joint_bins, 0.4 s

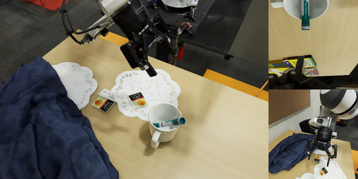R joints -3 18 7 -125 56 130 -125, 547 170 235, 2 67 -74, -100 6 3, 88. Camera 937 309 615, -56 -32 -76, -49 87 -1

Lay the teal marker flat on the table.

138 142 126 144 106 138 149 255
